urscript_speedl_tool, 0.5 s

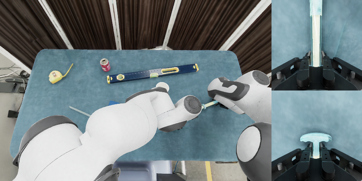R 479 833 243, -1 100 0, 36 0 -93, 16. L 203 831 137, 0 100 0, 36 1 -93, 24. Camera 853, 1 94 35, 100 -1 0

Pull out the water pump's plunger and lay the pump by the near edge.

speedl(in_tool([0.004, 0.029, -0.026, 0.00, 0.01, 0.05]), a=5) # right
rq_move(254) # right
speedl(in_tool([-0.022, 0.014, -0.028, 0.01, 0.00, 0.05]), a=5) # left
rq_move(255) # left
